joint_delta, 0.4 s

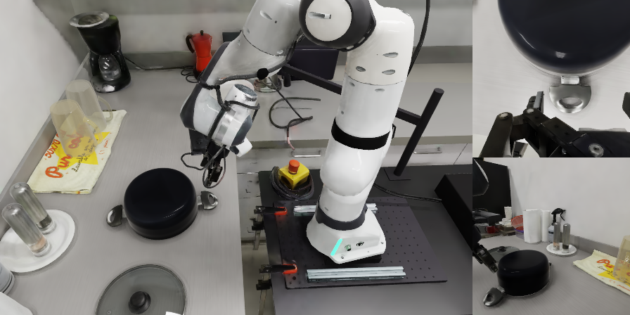R joints -36 4 11 -154 84 169 66, 372 -201 144, 39 7 -92, 15 -99 -1, 88. Camera 299 528 929, -3 -72 -70, -100 4 0

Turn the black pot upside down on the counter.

R499495501498498498502500
